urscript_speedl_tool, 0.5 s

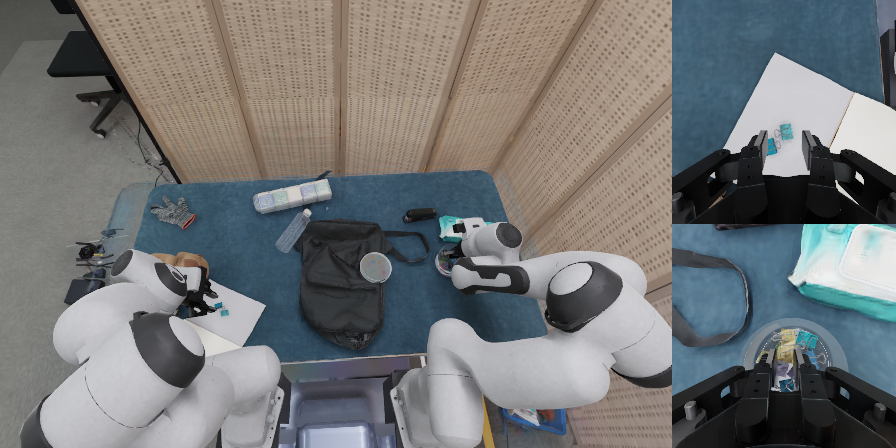R 397 1094 522, -13 95 28, 98 9 15, 17. L -382 1046 341, 34 94 2, 5 0 -100, 34. Camera 1160, 0 86 51, 100 0 0

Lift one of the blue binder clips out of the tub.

speedl(in_tool([0.000, -0.007, 0.000, 0.20, -0.06, -0.64]), a=5) # right
rq_move(234) # right
speedl(in_tool([0.000, 0.000, 0.000, 0.00, 0.00, 0.00]), a=5) # left
rq_move(154) # left
